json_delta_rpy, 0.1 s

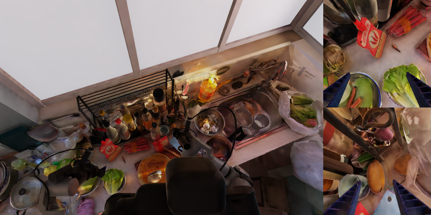R 449 -55 97, 71 15 -68, -18 -91 -38, 57. L 237 417 202, 51 -20 -84, -40 -92 -2, 103. Camera 40 55 1202, 46 -1 -89, -5 -100 -2

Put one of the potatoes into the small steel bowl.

{"right": {"position": {"x": 1.1, "y": -0.7, "z": -0.7}, "rotation": {"roll": 2.2, "pitch": 1.2, "yaw": -2.6}, "grip": 0.56}}
